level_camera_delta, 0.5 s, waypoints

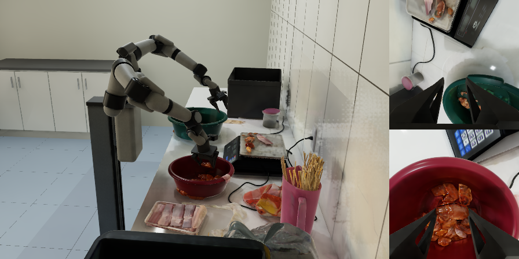R 56 751 1595, 17 95 25, 88 -3 -48, 63. L 155 638 2075, 39 92 -5, -89 36 -29, 44. Camera 847, 0 34 94, 100 0 0

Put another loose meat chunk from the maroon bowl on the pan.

R540460520501501495497 L500500500501501499501
